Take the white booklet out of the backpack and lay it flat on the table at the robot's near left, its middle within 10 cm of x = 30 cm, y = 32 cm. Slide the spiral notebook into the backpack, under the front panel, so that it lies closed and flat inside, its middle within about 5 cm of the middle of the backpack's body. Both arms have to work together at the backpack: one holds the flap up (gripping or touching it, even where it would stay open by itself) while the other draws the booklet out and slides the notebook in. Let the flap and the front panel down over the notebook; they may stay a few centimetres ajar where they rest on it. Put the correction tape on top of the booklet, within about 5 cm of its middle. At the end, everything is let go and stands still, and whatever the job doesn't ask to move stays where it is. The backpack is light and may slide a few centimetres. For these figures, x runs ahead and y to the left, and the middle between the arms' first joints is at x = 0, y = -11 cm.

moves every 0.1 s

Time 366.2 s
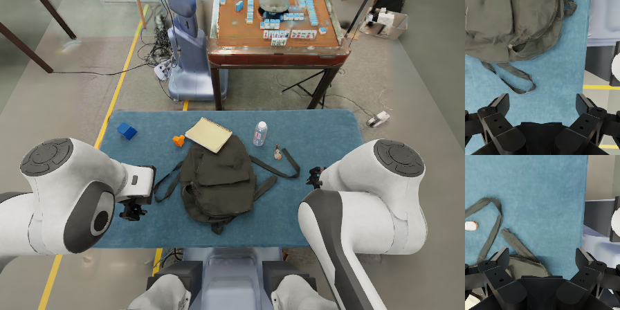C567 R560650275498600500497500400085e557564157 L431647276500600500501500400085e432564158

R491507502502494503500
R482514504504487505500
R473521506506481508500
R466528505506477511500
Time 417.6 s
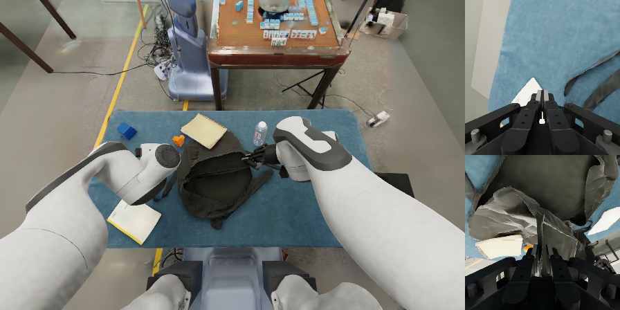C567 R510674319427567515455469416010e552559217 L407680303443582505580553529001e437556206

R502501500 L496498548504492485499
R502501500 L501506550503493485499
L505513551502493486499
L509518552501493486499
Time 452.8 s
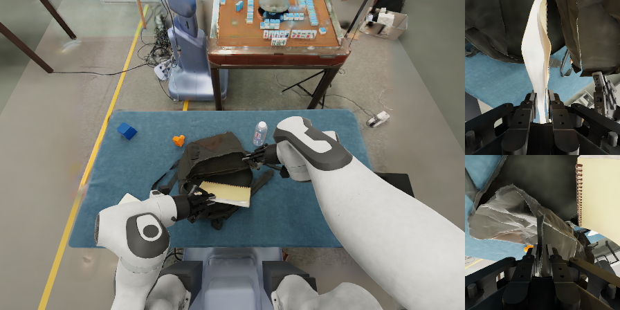C567 R511674319428567515455470416010e552559217 L480668278567568530518446582014e456568157

L493510496
L493509496
L493509496
L494508496
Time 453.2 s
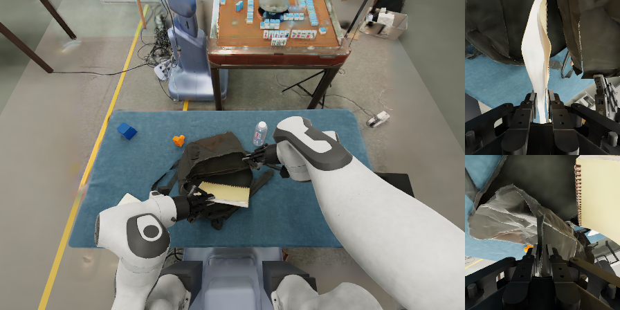C567 R511674319428567515455470416010e552559217 L479669278566569530518446583014e456568157

L496506497
L498503498
hold
hold
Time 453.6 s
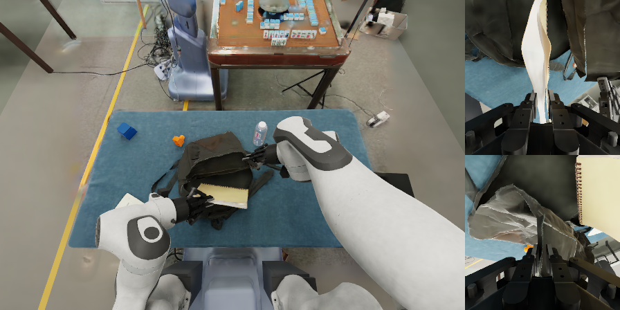C567 R511674319428567515455470416010e552559217 L478671277566569530518447583014e456568157

L500498501
L500498501
L500498501
hold
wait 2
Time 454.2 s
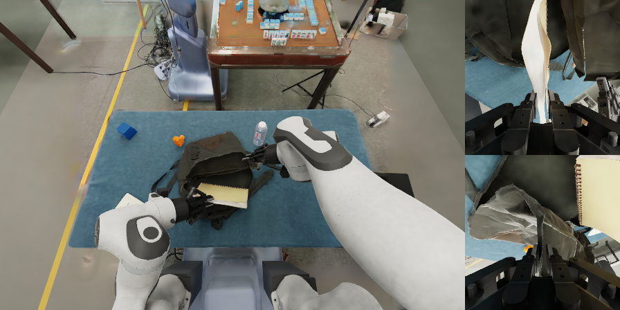C567 R511674319428567515455470416010e552559217 L478671277566569530518447583014e455568157

hold
R499500502 L499513507504500500490
R499499504 L497526514507500499490
R499499504 L496527512506500500490
R498499505 L495538513506500500490
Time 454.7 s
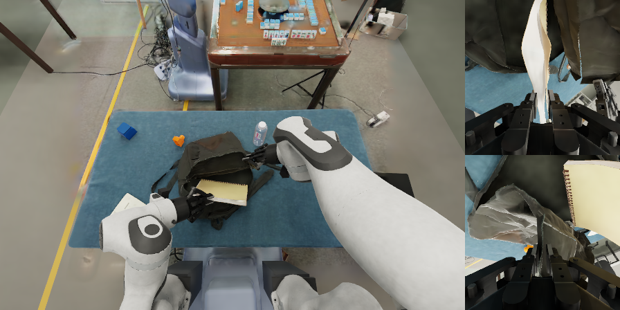C567 R511674319428567515455470416010e552559217 L477675280566566536517440578014e454564164

R498499507 L493541518508499499490
R498499507 L494535519508499499490
R497499508 L493534520511498498490
R497499509 L493532521514497497490
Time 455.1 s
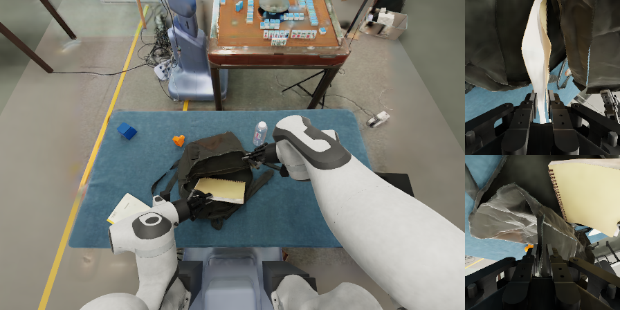C567 R511674320428568515455471416010e551559217 L475685283566560544515431571014e451559182

R497499508 L495531525518493498490
R497499506 L497531526519490498490
R498499505 L502529529519487498490
R498499504 L506527531519486497490
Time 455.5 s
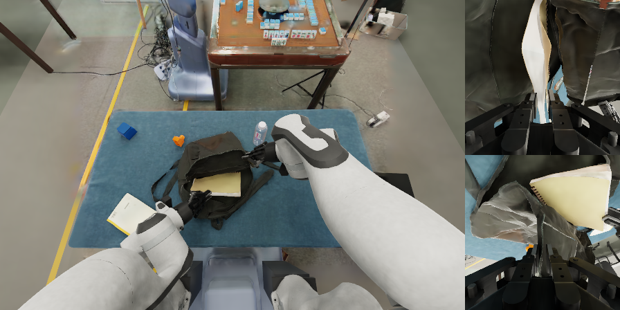C567 R511674321428568515455471416010e551559218 L473694289560550563509418557014e443557202

R498499503 L507526533518485498490
R498499503 L506526534518484499490
R498499503 L505522532511491505490
R498499502 L503518530505497511490
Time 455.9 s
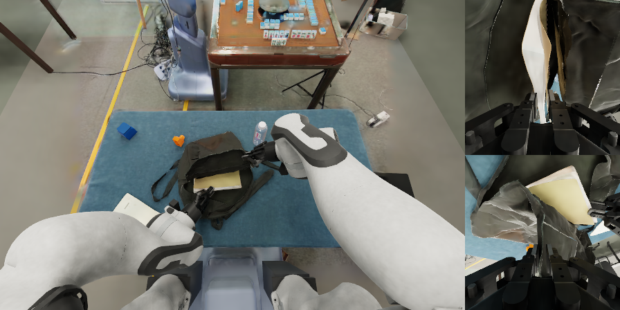C567 R510674322428568515455471416010e550560218 L475702294550542576506411546014e431561224

R498499501 L502512529498504515490
L501505528495508518490
R499498499 L501508524491509518514
R499498499 L504513519488510517510
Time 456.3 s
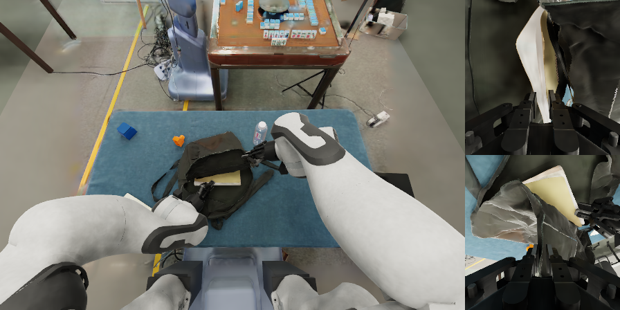C567 R510674322428568515455470416010e550560219 L474706302546555570523416550018e429563229

R499498499 L504516513487509514510
R499498498 L504518512488509511500
R499498499 L503511505490508508500
R499498499 L500505498491509506500e505502505
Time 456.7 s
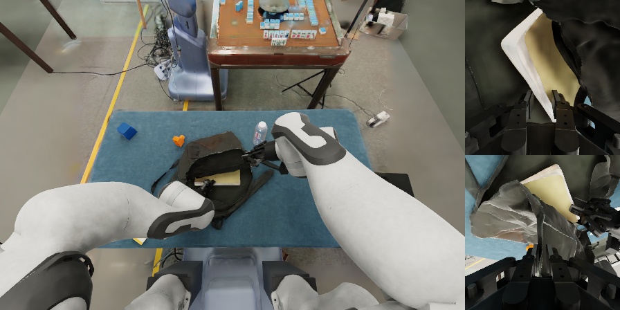C567 R510674322428568515455470416010e550560219 L474711302542570558538429559025e429565232

R499499499 L498490492493511505509e512492485
L497476489494512505509
L494460487496512505508
L490447486498512505500
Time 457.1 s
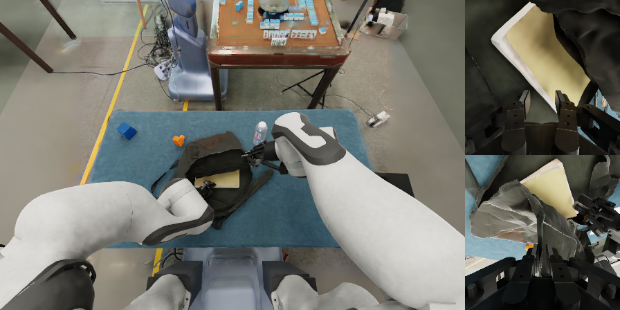C567 R510674322428568514455470416010e550560219 L474709298547577544549436559033e432563228

L488452488501508505500
L481452482501508505500
L480455478501508505500
L480458477500509503500
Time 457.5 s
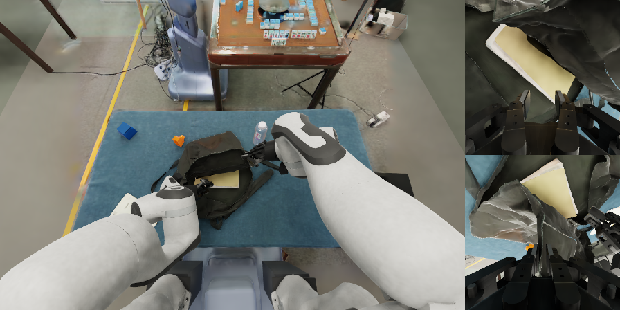C567 R510674322428568514455470416010e550560219 L471698296548579539556438555033e441558209

L482462478501507503500
L485467480501506503500
L489472482500505503500
L492477483499504503500
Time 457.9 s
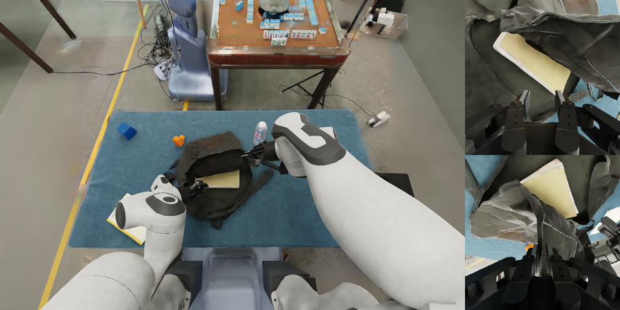C567 R510674322428568514455470416010e550560219 L467689292549579536561439551033e449557193

L494481485499504502500
L494484487499503502500
L494485487499503502500
L494486488498503502500
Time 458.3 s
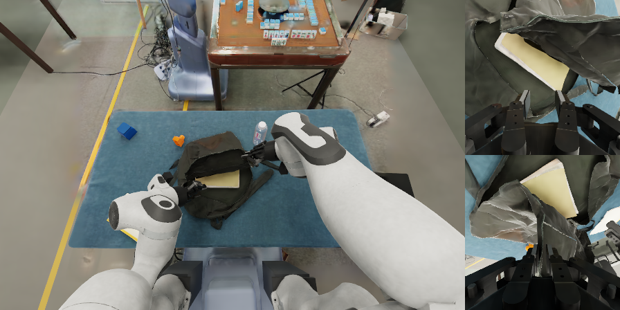C567 R510674322428568514455470416010e550560219 L466686291549580535563440549033e451558187

L495486487498503502500
L495487488
L496490489
L497493490
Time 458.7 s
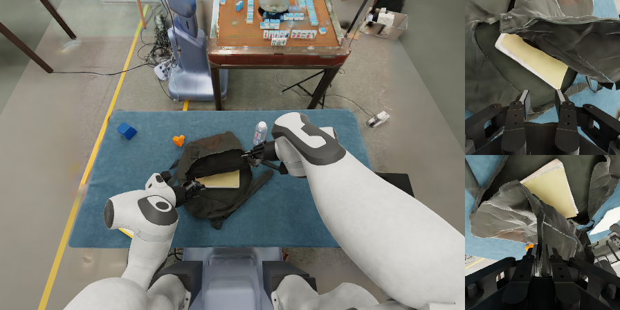C567 R510674322428568514455470416010e550560219 L466684290550580533564440548033e452558183

L497495490
L498496491
L498496491
L498495493
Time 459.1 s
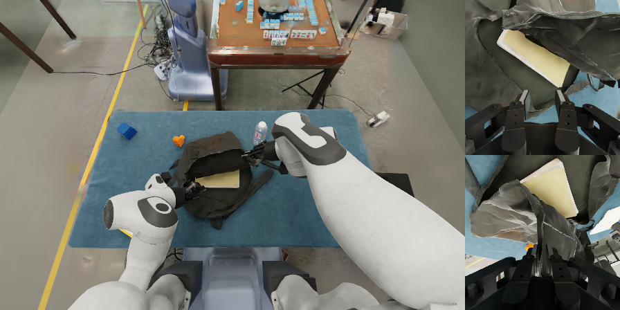C567 R510674322428567515455470416010e550560219 L466684288550581532565441548033e453559181

L498495495
L498496498
L499498499
hold
